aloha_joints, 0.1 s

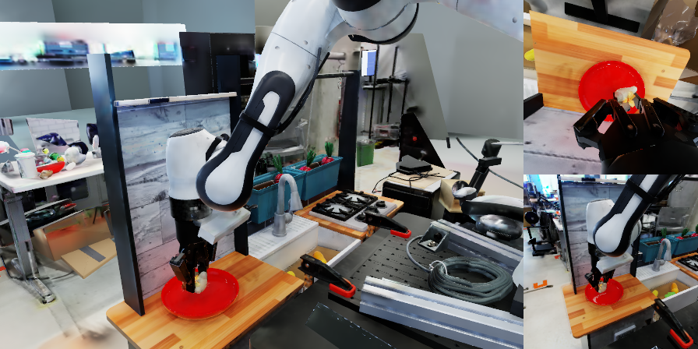R joints 0 62 18 -94 -36 151 25, 598 201 169, 0 0 -100, -26 96 0, 39. Camera 34 590 635, 65 -70 -30, -73 -68 0
[-0.006, 1.087, 0.319, -1.639, -0.628, 2.633, 0.439, 0.45]

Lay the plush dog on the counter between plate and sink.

[-0.011, 1.078, 0.324, -1.646, -0.629, 2.620, 0.441, 0.00]
